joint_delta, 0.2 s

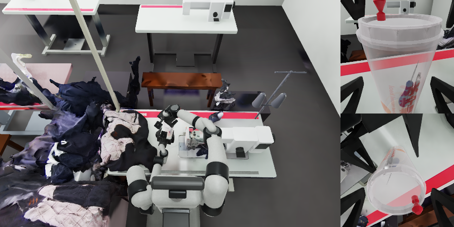R joints -70 3 -77 -59 -14 -2 -70, 501 61 194, 0 -1 -100, 63 78 0, 88. L joints 33 3 -12 -111 -13 -4 -7, 482 63 113, 97 -23 -10, -23 -97 -1, 89. Camera -129 19 1349, 52 2 -85, 3 -100 0

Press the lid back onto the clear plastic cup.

R488503503491512506489502 L517512496467504503498501
